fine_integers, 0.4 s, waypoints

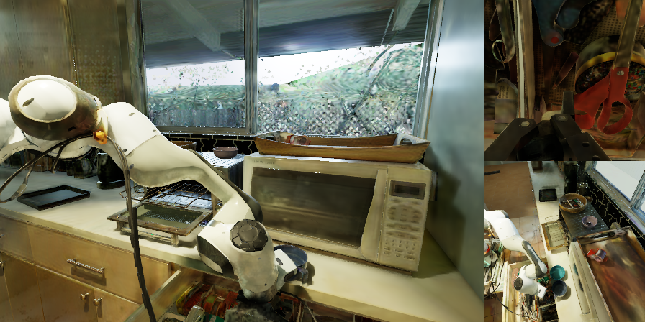R 542 -387 -91, 42 5 -91, -20 98 -4, 50. Camera 37 -594 433, 86 48 -18, 49 -87 0
54150,-38696,-9094,-2861,26930,55,5045

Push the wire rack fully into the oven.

51617,-32099,-164,-2917,27064,1156,4021
